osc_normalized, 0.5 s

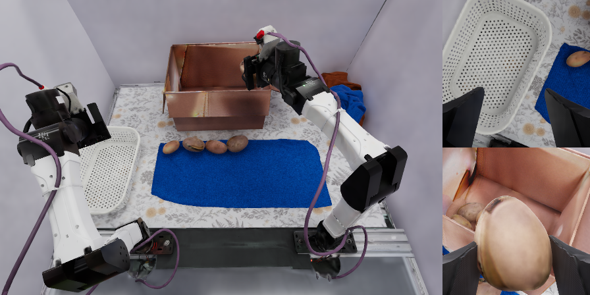R 473 -71 331, 85 44 -29, 48 -88 5, 66. L 249 411 303, 68 29 -68, 39 -92 0, 69. Camera -126 23 852, 51 2 -86, 0 -100 -2

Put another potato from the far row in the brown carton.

[0.309, 0.107, -0.172, 0.012, 0.044, -0.042, 0.47, 0.000, 0.000, 0.000, 0.000, 0.000, 0.000, -0.50]
